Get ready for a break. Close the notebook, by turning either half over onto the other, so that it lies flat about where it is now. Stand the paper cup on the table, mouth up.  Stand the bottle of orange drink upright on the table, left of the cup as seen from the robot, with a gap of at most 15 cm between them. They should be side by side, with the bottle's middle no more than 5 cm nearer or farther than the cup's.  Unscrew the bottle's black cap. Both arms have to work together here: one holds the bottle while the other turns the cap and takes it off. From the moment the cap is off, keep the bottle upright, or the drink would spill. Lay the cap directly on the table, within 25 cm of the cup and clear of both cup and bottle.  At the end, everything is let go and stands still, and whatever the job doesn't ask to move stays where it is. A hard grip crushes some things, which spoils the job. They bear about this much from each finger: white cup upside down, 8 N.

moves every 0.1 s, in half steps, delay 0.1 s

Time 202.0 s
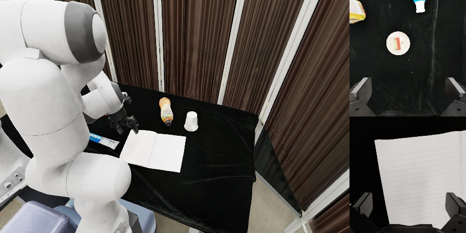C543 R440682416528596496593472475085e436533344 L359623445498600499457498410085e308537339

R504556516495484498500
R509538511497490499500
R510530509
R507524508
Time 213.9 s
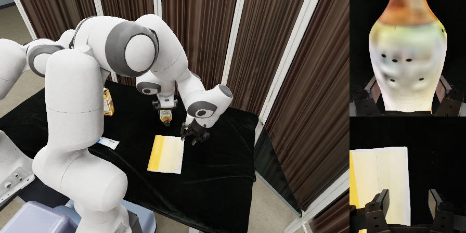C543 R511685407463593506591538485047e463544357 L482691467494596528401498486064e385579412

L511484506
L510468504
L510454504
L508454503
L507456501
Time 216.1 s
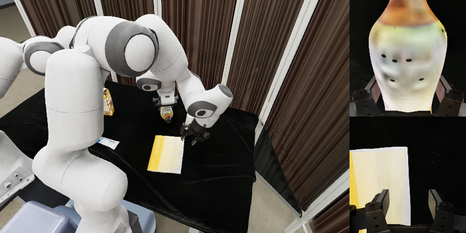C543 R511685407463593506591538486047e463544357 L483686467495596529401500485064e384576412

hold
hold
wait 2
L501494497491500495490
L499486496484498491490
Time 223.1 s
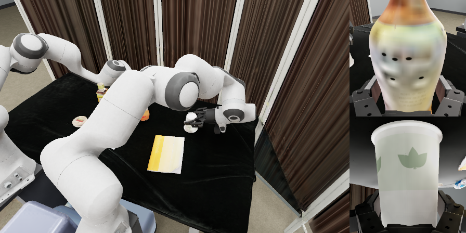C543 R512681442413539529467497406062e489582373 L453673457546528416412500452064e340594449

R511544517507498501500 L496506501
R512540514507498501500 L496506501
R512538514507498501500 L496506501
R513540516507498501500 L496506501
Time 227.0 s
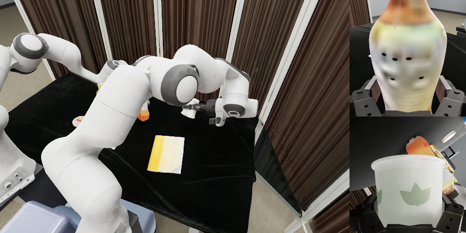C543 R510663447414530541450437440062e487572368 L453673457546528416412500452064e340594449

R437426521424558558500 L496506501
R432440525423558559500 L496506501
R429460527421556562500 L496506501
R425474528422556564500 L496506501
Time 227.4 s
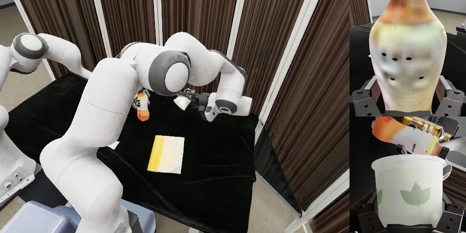C543 R502651451416523550465408484062e481561365 L453673457546528416412500452064e340594449

R425498528423554566500 L496506501
R427516527422552568500 L496506501
R434538524423552570500 L496506501
R442554521421550573500 L496506501
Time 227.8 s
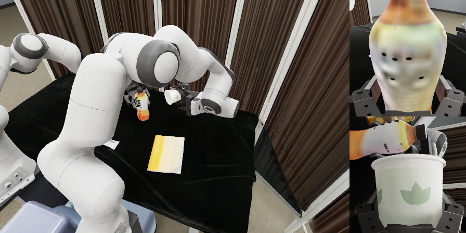C543 R491650455421518559500404530062e474556365 L453673457546528416412500452064e340594449

R453568517422550574500 L496506501
R461578516421548577500 L496506501
R473588513421546577500 L496506501
R479598513422546579500 L496506501
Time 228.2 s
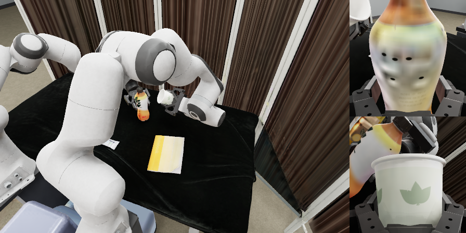C543 R482659458427516566541433561062e472556367 L453673457546528416412500452064e340594449

R489602511430542571500 L496506501
R495602509436538567500 L496506501
R503594503450532552500 L496506501
R510586498459528542500 L496506501
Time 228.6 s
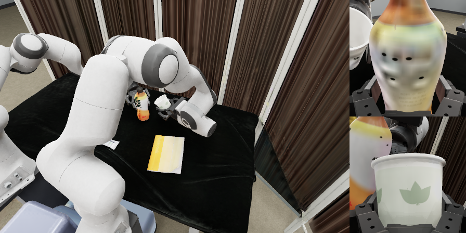C543 R478671459432515572568478570062e474560370 L453673457546528416412500452064e340594449

R519572494474524526500 L496506501
R527562493484520515500 L496506501
R535550490492516507500 L496506501
R540542488495514504500 L496506501
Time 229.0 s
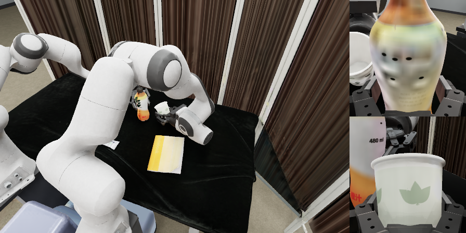C543 R477680457434515573574498567062e476565373 L453673457546528416412500452064e340594449

R542534487498512501500 L496506501
R541528484500512500500 L496506501
R539524480500510500500 L496506501
R538520476500508500500 L496506501
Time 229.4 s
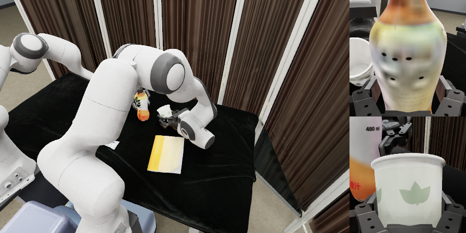C543 R481684455436516575576501565062e478567373 L453673457546528416412500452064e340594449

R536520472502506499500 L496506501
R535520469 L496506501
R532520468 L496506501
R530522468 L496506501
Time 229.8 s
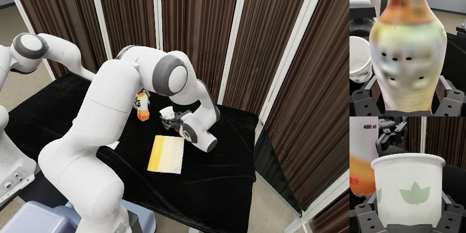C543 R484684453437515576577501563062e480568372 L453673457546528416412500452064e340594449

R527522472 L496506501
R524520475e520512492 L496506501
R518518480e517512495 L496506501
R515518483 L496506501
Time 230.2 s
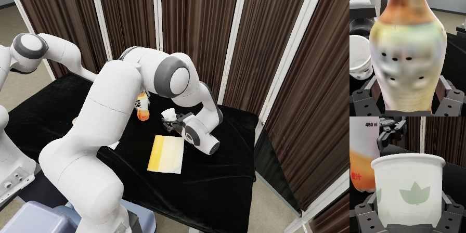C543 R486685450437515576577502563062e481568371 L453673457546528416412500452064e340594449

R511518489 L496506501
R509518490 L496506501
R507518491 L496506501
R509518490 L496506501
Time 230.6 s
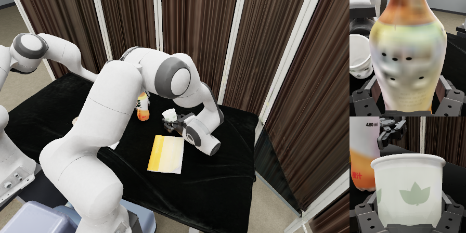C543 R487685450437515576578502563062e482568371 L453673457546528416412500452064e340594449

R509518490 L496506501
R508518493 L496506501
R506516493 L496506501
R503514497 L496506501
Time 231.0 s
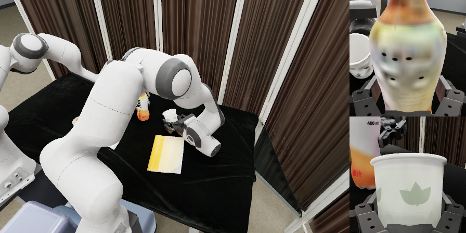C543 R488686449438515577578500563062e483569371 L453673457546528416412500452064e340594449

R503506501 L496506501
R501498504 L496506501
R501492504 L496506501
R499492503 L496506501
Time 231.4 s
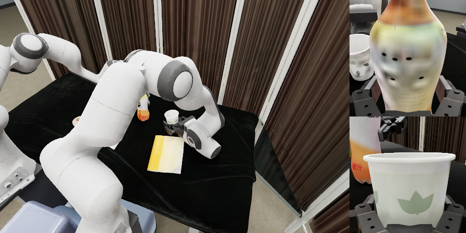C543 R488688448438515577578500563062e483570371 L453673457546528416412500452064e340594449

R498494501 L496506501
R497494499 L496506501
R497494499 L496506501
R497494499 L496506501
R497494499 L496506501
R497494499 L496506501
R496496500 L496506501
R496498500 L496506501
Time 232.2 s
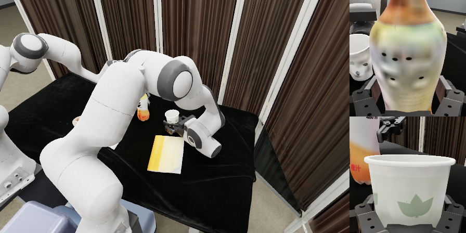C543 R489687449438515577578499563062e483570371 L453673457546528416412500452064e340594449

R495498498 L496506501
R496500495 L496506501
R497500497 L496506501
L496506501
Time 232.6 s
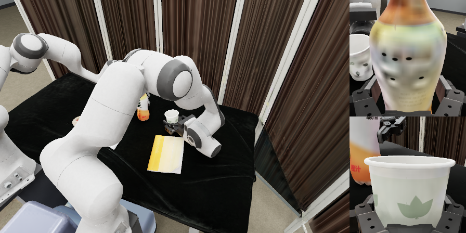C543 R488687449438515577578499563062e483570371 L453673457546528416413500452064e340594449

L496506501
L496506501
L496506501
L496506501
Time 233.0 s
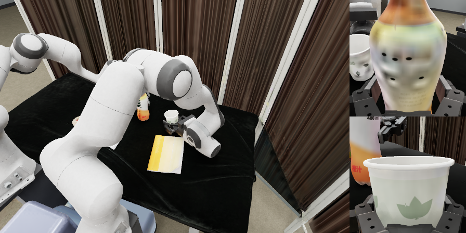C543 R488687449438516577578500563062e483570371 L453673457546528416413500452064e340594449

L496506501
L496506501
R502500499500500500523 L496506501
R502500499500500500523 L496506501
R502500499500500500522 L496506501
R502500499500500500510 L496506501
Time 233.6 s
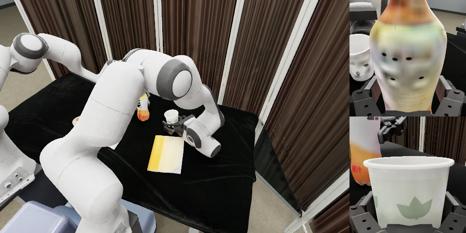C543 R488687449438516577578500563080e483569371 L453673457546528416413500452064e340594449

L496506501
L496506501
L496506501
L496506501
L496506501
L496506501
L496506501
R506496493 L496506501
R513494484 L496506501
R523486471 L496506501
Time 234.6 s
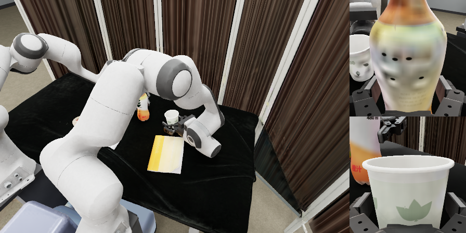C543 R488687448438516577578500563085e483569371 L453673457546528416413500452064e340594449

R527480461 L496506501
R533466452503500497500 L496506501
R535456447504498494500 L496506501
R530438451507496480500 L496506501
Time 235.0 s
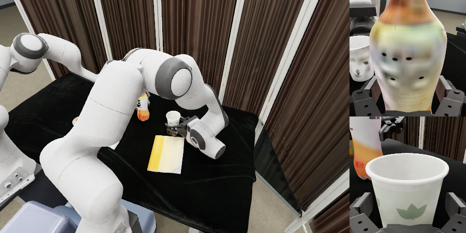C543 R493686444438519576578499563085e483567369 L453673457546528416413500452064e340594449

R521422457510494466500 L496506501
R506402472514488445500 L496506501
R491392482516482427500 L496506501
R472380494514472412500 L496506501
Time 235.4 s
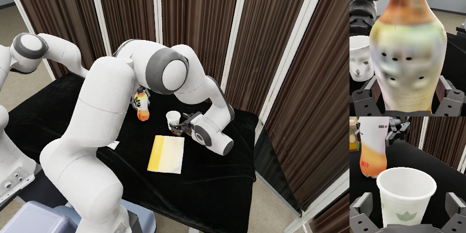C543 R498674438440529574572480566085e476555361 L453673457546528416413500452064e340594449

R458372502513466404500 L496506501
R449368508514458402500 L496506501
R447370506512452402500 L496506501
R445376507511446405500 L496506501
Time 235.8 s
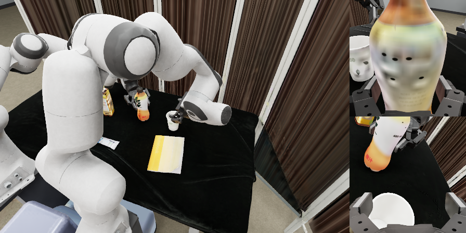C543 R493655441446554565540448576085e460539348 L453673457546528416413500452064e340594449

R445384509510442408500 L496506501
R439394514508436413500 L496506501
R435402520504430414500 L496506501
R427414527500426420500 L496506501
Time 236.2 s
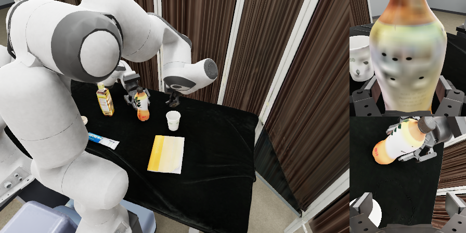C543 R486639443456572553495439579085e448531334 L453673457546528416413500452064e340594449

R423422533497424423500 L496506501
R418436542491422430500 L496506501
R417448551488420434500 L496506501
R415474558484418439500 L496506501
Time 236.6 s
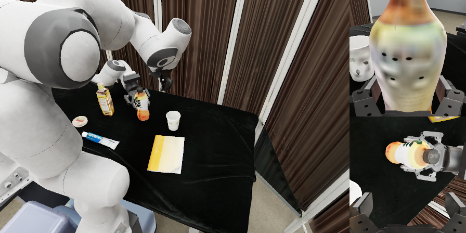C543 R473626447470589536442454567085e441529326 L453673457546528416413500452064e340594449

R412498561478416444500 L496506501
R420532558472416453500 L496506501
R430560561470418458500 L496506501
R447588556469426467500 L496506501
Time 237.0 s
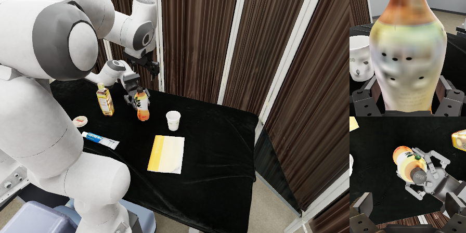C543 R458623452488598519409482538085e439530329 L453673457546528416413500452064e340594449

R463604552471434475500 L496506501
R480606541476450484500 L496506501
R492600533480462489500 L496506501
R502580525487476494475 L496506501
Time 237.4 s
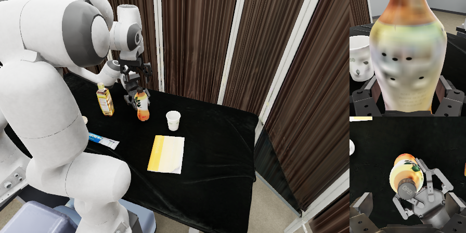C543 R451637457499600503400498509085e439533342 L453673457546528416413500452064e340594449

R505564522492484497475 L496506501
R504546520497490499475 L496506501
R504536520499492498490 L496506501
R503526518499492498500 L496506501
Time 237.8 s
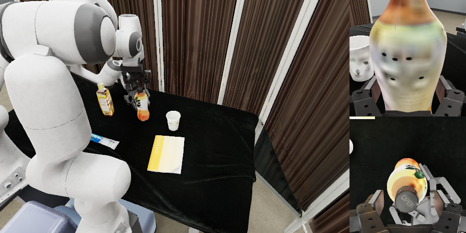C543 R451644458500600500400500505060e440535347 L453673457546528416413500452064e340594449

R502520516499494498500 L496506501
R502518514499494498500 L496506501
R500518515500494500500 L496506501
R500518515498494501500 L496506501
R499518513498494501500 L496506501
R501516513 L496506501
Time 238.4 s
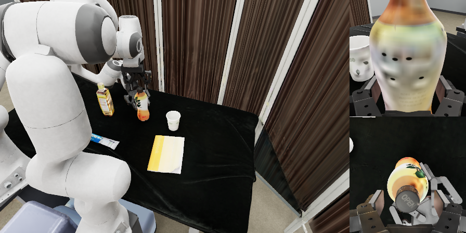C543 R451645458500600500400500504059e440535348 L453673457546528416413500452064e340594449

R502512514 L496506501
R504506511 L496506501
R505500507 L496506501
R505498502 L496506501
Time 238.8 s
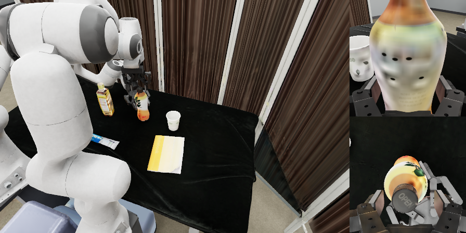C543 R451647460500600500400500502059e440536351 L453673457546528416413500452064e340594449

R504496499 L496506501
R502496495 L496506501
R500498494 L496506501
R498498494 L496506501
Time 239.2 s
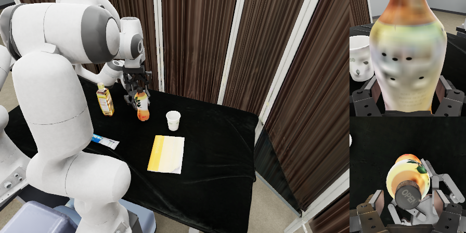C543 R452647460500600500400500502059e441536351 L453673457546528416413500452064e340594449

R498498494 L496506501
R500498494 L496506501
R500498494 L496506501
R500498494 L496506501
R500498494 L496506501
R500498494 L496506501
R500498494 L496506501
R500498494 L496506501
R500498496 L496506501
R500496496 L496506501
R500496496 L496506501
R500498496500500500460 L496506501
R500498496500500500460 L496506501
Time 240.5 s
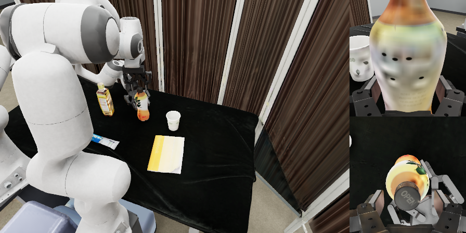C543 R451647460500600500400500502059e441536351 L453673457546528416413500452064e340594449

R500500496500470500460 L496506501
R500502496500440500460 L496506501
R499502496500406500471 L496506501
R497502497500386500472 L496506501
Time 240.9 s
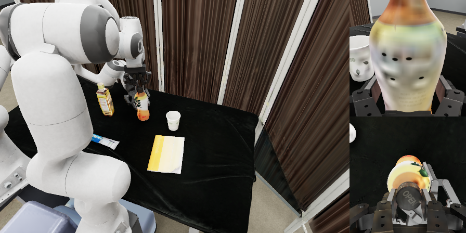C543 R452646460500600500401500484028e441536351 L453673457546528416413500452064e340594449

R499502498500374500472 L496506501
R499502498500370500472 L496506501
R499500498500368500490 L496506501
R499500498500368500490 L496506501
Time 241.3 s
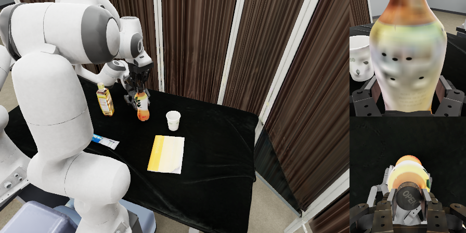C543 R451646460500600500431500427028e441536350 L453673457546528416413500452064e340594449

R499498498500368500490 L496506501
R502496499500368500490 L496506501
R502496499500368500490 L496506501
R502498499500370500490 L496506501
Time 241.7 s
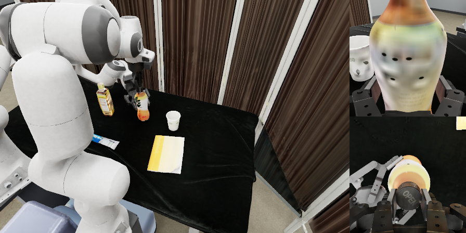C543 R451645459500600500494500400028e442536350 L453673457546528416413500451064e340594449

R501502502500370500490 L496506500
R501502502500370500490 L496506500
R501500502500370500490 L496506500
R501500502500368500490 L496506500
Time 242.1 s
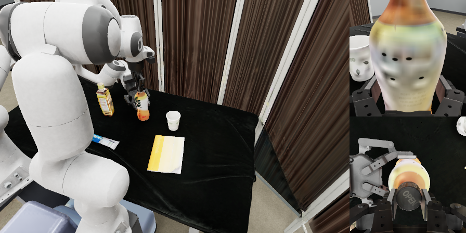C543 R451645459500600500559500419028e442535349 L453673457546528416413500451064e340594449

R500498504500380500490 L496506500
R500498504500390500490 L496506500
R500498504503428501490 L496506500
R498498505501460502490 L496506500
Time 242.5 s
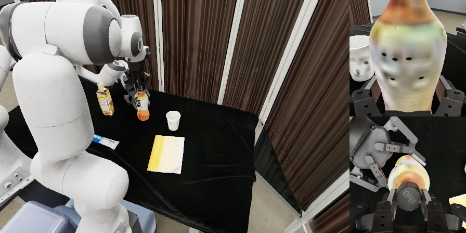C543 R452644459500600499595500468028e442535349 L453673457546528416413500451064e340594449

R498498505503482501490 L496506500
R498498505503492501490 L496506500
R498500505 L496506500
R498500505 L496506500
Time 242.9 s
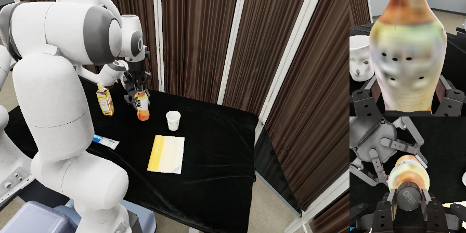C543 R452644459500600499598500480028e442535349 L453673457546528416413500451064e340594449

R498500505 L496506500
R498500505 L496506500
R498500505 L496506500
R498500505 L496506500
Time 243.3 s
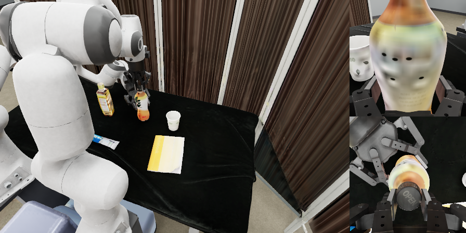C543 R452644459500600499598500481028e443535349 L453673457546528416413500451064e340594449

R498500505 L496506500
R498500505 L496506500
R498500505 L496506500
R498500505 L496506500
R498500505 L496506500
R498498505 L496506500
R498498505 L496506500
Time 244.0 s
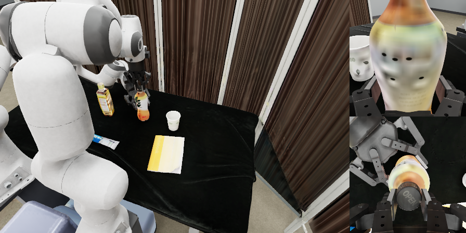C543 R452644459500600500598500481028e442535349 L453673457547528416413499451064e340594449

R498498505 L496506500
R498500505 L496506500
R497500503 L496506500
R497490503 L496506500
R499482503 L496506500
R497470499 L496506500
R498460494 L496506500
R495458472 L495506498
R495460450 L495506498
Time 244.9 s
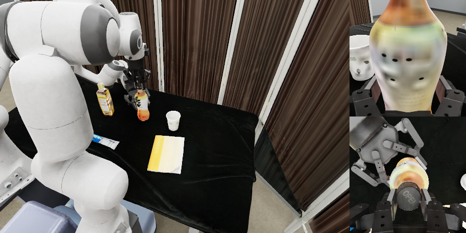C543 R452641460501600502598500481028e442534347 L453673457547528416413499451064e340594449

R494472410493500503490 L495506498
R493484376491502504490 L495506498
R493500350490502502490 L495506498
R492512335490502502490 L495506498
